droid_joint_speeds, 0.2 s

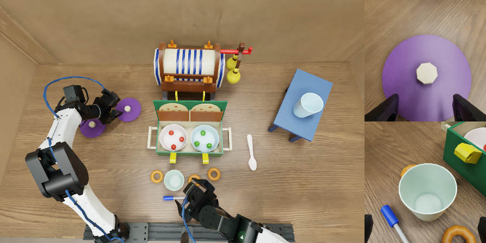R joints 66 54 16 1 12 10, 147 5 117, 51 64 -58, 78 -63 -1, 92. L joints 20 127 96 -40 36 64, 488 310 67, 41 -49 -77, -77 -64 0, 48. Camera 148 -5 869, 33 3 -94, 0 -100 -3

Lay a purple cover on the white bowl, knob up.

[0.03, 0.01, 0.02, -0.03, 0.04, 0.03, 0.00, 0.00, 0.00, 0.00, 0.00, 0.00, 0.00, 0.49]
